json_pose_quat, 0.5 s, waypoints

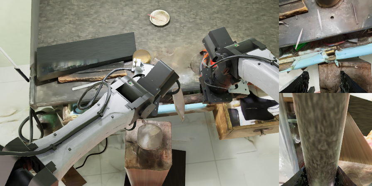R 339 -189 57, 3 16 -99, -100 -1 -3, 29. L 338 12 101, 45 1 -89, -22 -97 -12, 39. Camera 25 30 836, 41 -3 -91, -11 -99 -1
{"right": {"position": [0.339, -0.189, 0.057], "rotation": [0.066, -0.711, 0.699, 0.044], "gripper": 0.029}, "left": {"position": [0.338, 0.012, 0.101], "rotation": [0.036, -0.965, 0.122, -0.228], "gripper": 0.039}}

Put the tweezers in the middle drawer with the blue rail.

{"right": {"position": [0.340, -0.289, 0.063], "rotation": [0.082, -0.715, 0.694, 0.022], "gripper": 0.000}, "left": {"position": [0.393, 0.109, 0.077], "rotation": [0.007, -0.894, 0.433, -0.111], "gripper": 0.031}}
